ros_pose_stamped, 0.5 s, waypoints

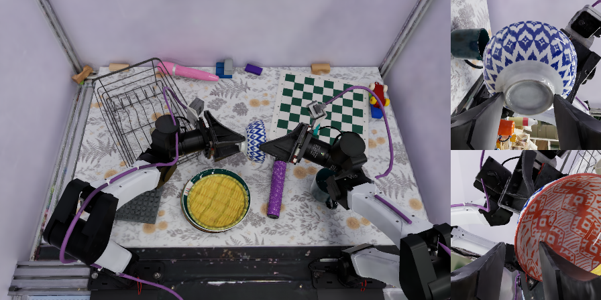R 262 -65 274, 41 91 10, 54 -15 -82, 37. L 292 1 238, 33 -94 -7, -4 -9 100, 51. Camera -161 46 979, 50 -1 -87, -1 -100 1
right_pose: {position: {x: 0.2616, y: -0.0649, z: 0.2735}, orientation: {x: -0.669, y: -0.059, z: -0.360, w: 0.647}}
right_gripper: {position: 0.0369}
left_pose: {position: {x: 0.2921, y: 0.0013, z: 0.2377}, orientation: {x: 0.724, y: 0.099, z: 0.135, w: 0.669}}
left_gripper: {position: 0.0505}

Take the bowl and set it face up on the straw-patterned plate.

right_pose: {position: {x: 0.2669, y: -0.0605, z: 0.2830}, orientation: {x: -0.665, y: -0.065, z: -0.371, w: 0.644}}
right_gripper: {position: 0.0376}
left_pose: {position: {x: 0.2921, y: 0.0013, z: 0.2376}, orientation: {x: 0.724, y: 0.099, z: 0.135, w: 0.669}}
left_gripper: {position: 0.0090}
